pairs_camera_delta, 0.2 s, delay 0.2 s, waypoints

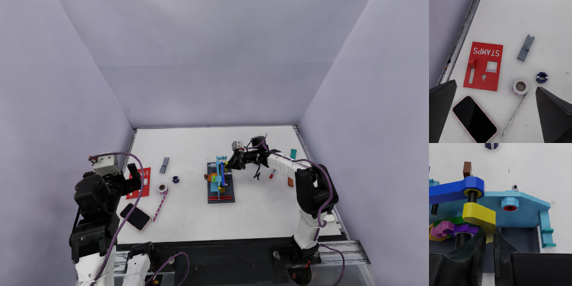R 66 114 859, -96 21 20, -4 -78 63, 10. L -328 122 611, -24 -48 84, 97 -19 16, 94. Camera 878, 0 -62 -79

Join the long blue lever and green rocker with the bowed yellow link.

R: position x=-7 y=+2 z=+1 rotation rx=+0.0 ry=+0.2 rz=-0.5 grip=-10 | L: position x=+0 y=+0 z=+0 rotation rx=+0.0 ry=+0.4 rz=+0.2 grip=+1
